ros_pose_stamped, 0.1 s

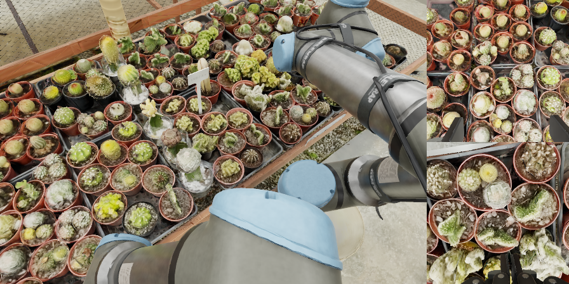R 279 -534 214, 22 -3 -98, 10 99 -1, 6. L 375 336 449, 48 1 -88, 0 -100 -1, 88. Camera -74 52 789, 45 -33 -83, -59 -81 0
right_pose: {position: {x: 0.2790, y: -0.5343, z: 0.2137}, orientation: {x: 0.052, y: 0.993, z: -0.010, w: 0.110}}
right_gripper: {position: 0.0061}
left_pose: {position: {x: 0.3747, y: 0.3356, z: 0.4486}, orientation: {x: -0.969, y: 0.000, z: -0.247, w: 0.003}}
left_gripper: {position: 0.0876}

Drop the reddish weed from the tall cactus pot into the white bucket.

right_pose: {position: {x: 0.2104, y: -0.5770, z: 0.2099}, orientation: {x: 0.150, y: 0.985, z: -0.022, w: 0.078}}
right_gripper: {position: 0.0000}
